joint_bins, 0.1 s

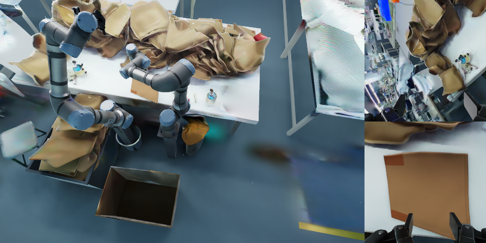R joints -30 -88 -114 -64 85 53, 370 90 898, 11 0 -99, 11 -99 1, 58. L joints -113 -60 -61 -124 144 42, 166 247 1487, 55 64 -54, -50 -26 -83, 88. Camera -621 -458 2162, 44 8 -89, 20 -98 1

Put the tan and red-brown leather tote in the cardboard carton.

130 118 135 129 131 129 148 129 128 127 129 128 129 255
